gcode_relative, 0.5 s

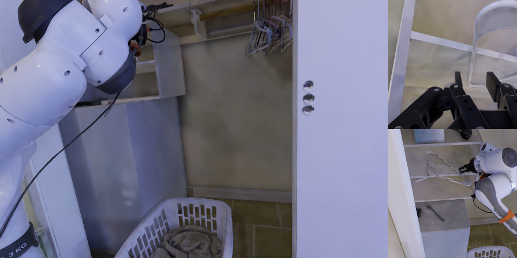R 602 298 1060, 47 62 -63, -79 61 0, 36. Camera 63 -589 835, 69 69 -20, 69 -72 -10

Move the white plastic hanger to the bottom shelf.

G91 G1 X15.9 Y33.3 Z-28.5 A0.0 B0.0 C2.4 S35.7
